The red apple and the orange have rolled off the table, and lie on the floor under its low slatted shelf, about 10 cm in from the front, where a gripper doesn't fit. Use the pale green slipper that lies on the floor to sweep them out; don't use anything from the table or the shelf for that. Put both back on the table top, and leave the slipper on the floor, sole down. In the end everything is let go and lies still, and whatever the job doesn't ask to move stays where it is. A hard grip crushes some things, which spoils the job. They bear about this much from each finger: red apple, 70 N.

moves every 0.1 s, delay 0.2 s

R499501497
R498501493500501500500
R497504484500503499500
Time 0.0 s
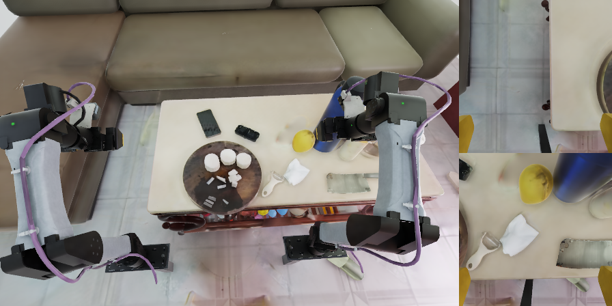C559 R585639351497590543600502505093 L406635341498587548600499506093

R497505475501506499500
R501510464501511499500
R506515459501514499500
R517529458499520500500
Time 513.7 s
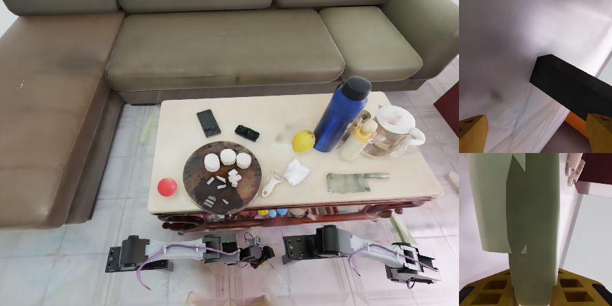C559 R723783273583546532540412524016 L552807279581559497556424532071

R488501487495506536490 L519441448506533476500
R475507499493504542490 L514441448507532475500
R465512504492503545490 L509442448507532474500
R457510507490502547490 L503444449507531474500
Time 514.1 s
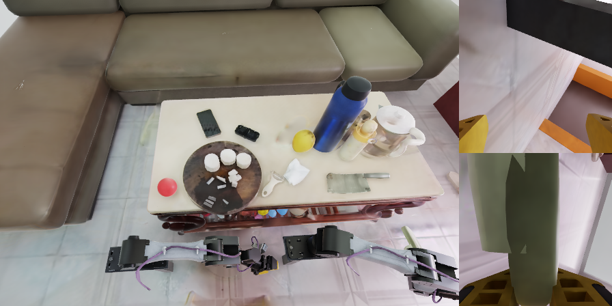C559 R725777261574564523560423522016 L554798266584548475551415513071

R454503505489501546490 L499445451507531473500
R447494503487500547490 L498447455506529474500
R440486502485499548490 L498449459506526475500
R429483501481497549490 L498454465505522477500
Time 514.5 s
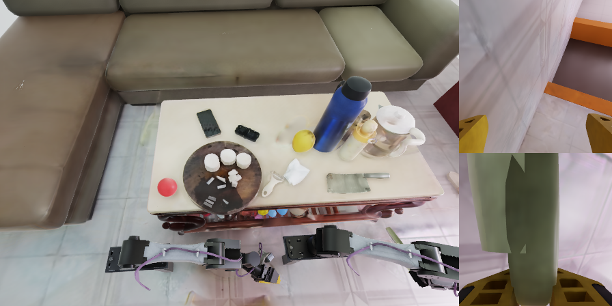C559 R716781264543589515585455526016 L552788253581535454537407495071

R418482501478495550490 L499457470504519479500
R408485499476492550490 L501463477503515482500
R403486495474489550490 L502468482502512485500
R403487490472486548490 L505473487501508488500
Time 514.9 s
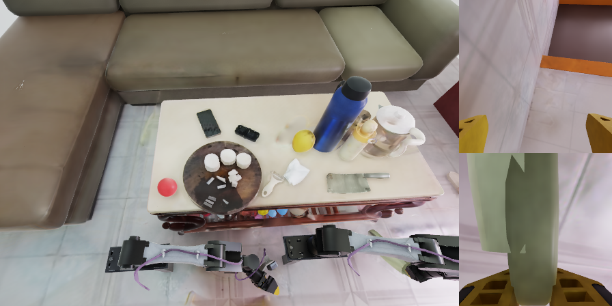C559 R702778266508600499594493533016 L550781245576526440522404486071

R402490485470483547490 L506476490501506490500
R397495482469480548490 L506477491501505491500
R388500479469478550490 L507478492501504492500
R381504477468476552490 L507478492501504492500
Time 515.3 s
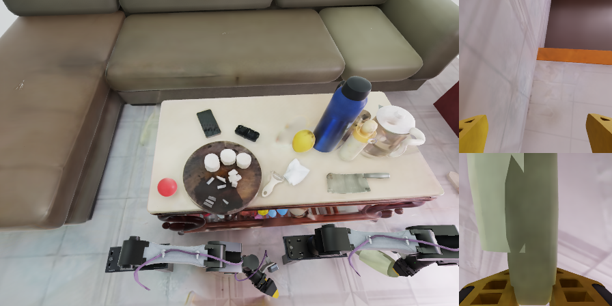C559 R687777266482596477588526539016 L549779243574523437517403484071

R377503474468475553490 L508480493500503493500
R379498472469473553490 L506486496500502495500
R386490471469471551490 L501495499
R397483471471471547490 L498502500
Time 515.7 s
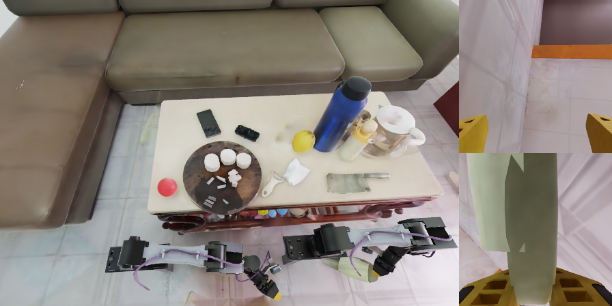C559 R664781263463577448568560541016 L550775241573520435511402483071

R407479471473471544490 L498504501
R421476473476473540490 L498504501
R432476475479474536490 L498504501
R446475478482477532490 L498504501
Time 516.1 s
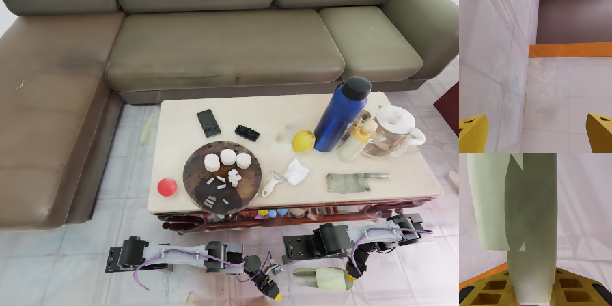C559 R633785257458545422533588533016 L551773241573518434508402483071

R452474481484479530490 L498504501
R463475484487483527490 L499503501
R471475486489486525490 L498503501
R478475488491489523490 L498503501
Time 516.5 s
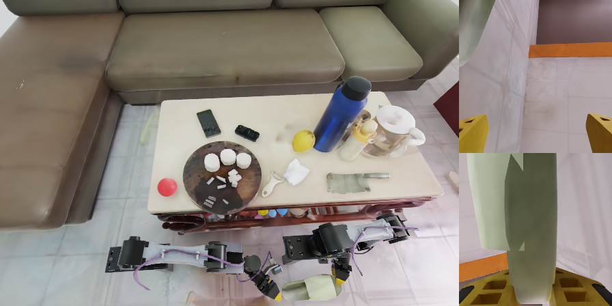C559 R620784253465529411516596524016 L551773241573518434508402483071

R481475489492490522490 L499503501
R482475490493491522490 L500502501
R481475490494492523490
R481475491494492523490
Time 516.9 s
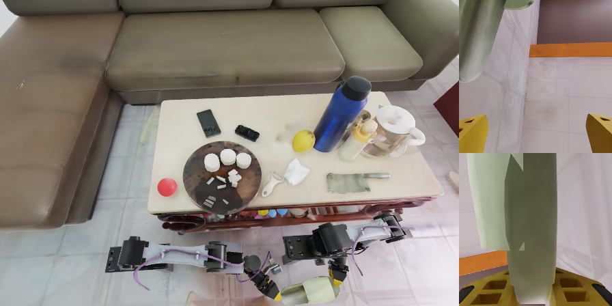C559 R618784252469525409515596522016 L551773241573518434509402483071

R481475491494492523490
R483477492494493522490
R487478494495495520490
R492479496497497517490
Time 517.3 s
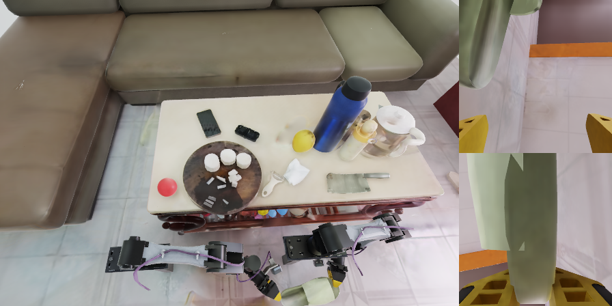C559 R617784251470523407512597520016 L551773241573518434509402483071

R496480498498498515490
R497483499498499513490
R499486500499500510490
R500489501499501507490
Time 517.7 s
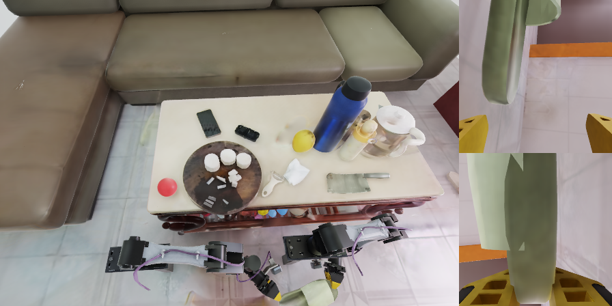C559 R613781249473517405502599517016 L551773241573518434509402483071

R500492501500501505490
R501495501
R502498501
R502499501
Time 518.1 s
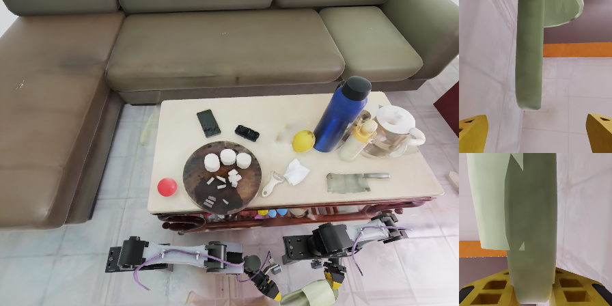C559 R613779249472514405494599516016 L551773241573518434509402483071

R502500501
R503500501
R502500501
R502501501
hold
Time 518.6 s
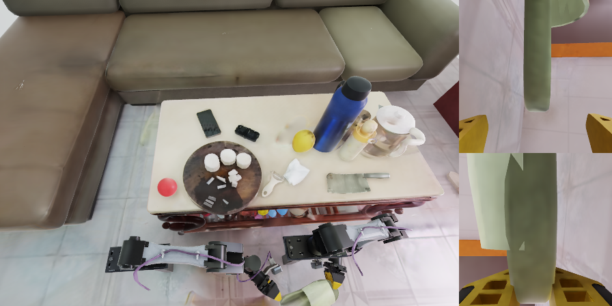C559 R613778249472513405493598516016 L551773241573518434509402483071

hold
hold
hold
hold
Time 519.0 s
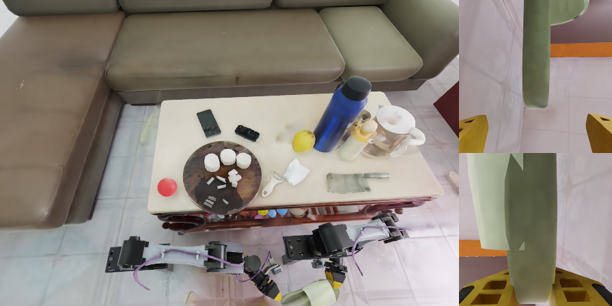C559 R613778249472514405493598516016 L551773241573518434509402483071

hold
L502502498
L504502496
L510504491
L512508486
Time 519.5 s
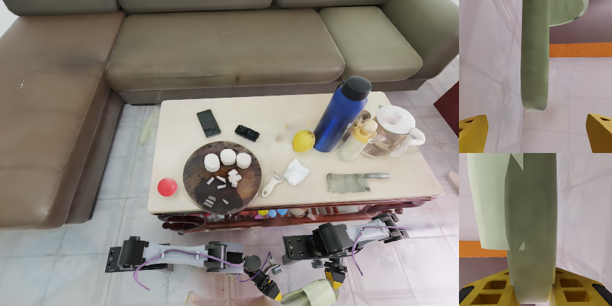C559 R613778249472514405493598516016 L552773241573518434508402483071

L513512482
L513514481500500504500
L513515484500499505500
L513515487500498505500
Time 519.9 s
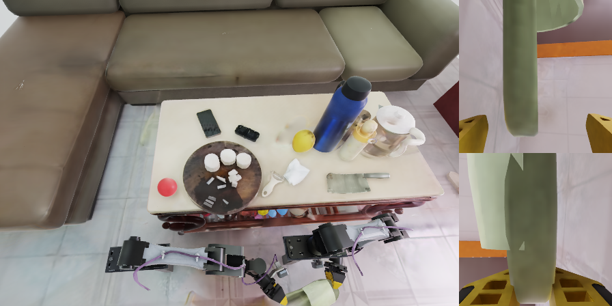C559 R613778249471514405493598516016 L557772237572516433505402483071

L509514491500497505500
L504514494501497505500
L500513497501498504500
L498510499501498503500
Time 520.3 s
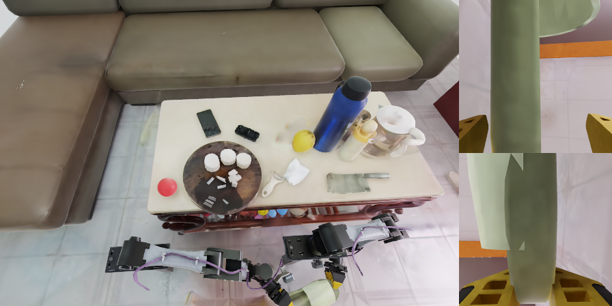C559 R613778249471514405493598516016 L562774232572516432506402483071

L498508499
L498507499
L498506499
L498505499
